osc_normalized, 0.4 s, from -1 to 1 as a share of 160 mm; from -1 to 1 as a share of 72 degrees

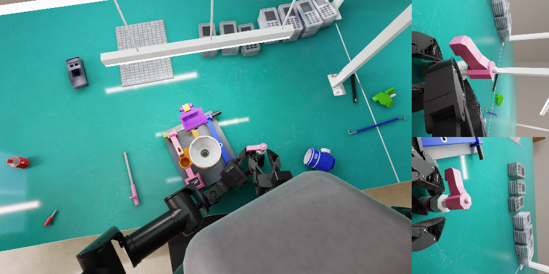R 296 -173 65, 86 -15 -49, -18 -98 0, 43. L 300 -174 24, 48 -84 -26, -87 -50 1, 30. Camera 168 51 861, 27 -6 -96, -21 -98 0

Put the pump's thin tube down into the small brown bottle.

[-0.130, 0.022, 0.080, 0.000, 0.000, 0.000, 0.06, 0.000, 0.000, 0.000, 0.000, 0.000, 0.000, 1.00]
